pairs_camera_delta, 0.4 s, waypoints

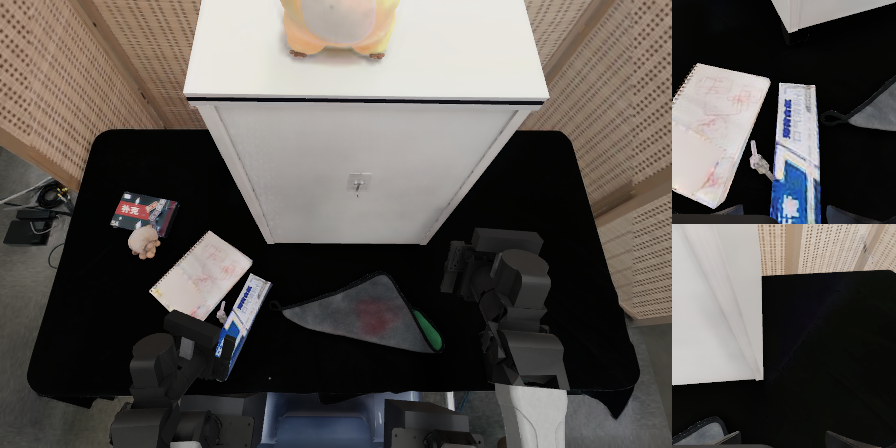R 248 87 691, 6 -48 88, 100 8 -2, 73. L -255 251 765, 22 -35 91, 93 34 -9, 74. Camera 901, 1 -37 -93

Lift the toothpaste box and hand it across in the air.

L: position x=+2 y=+19 z=+11 rotation rx=-3.3 ry=+0.7 rz=+1.0
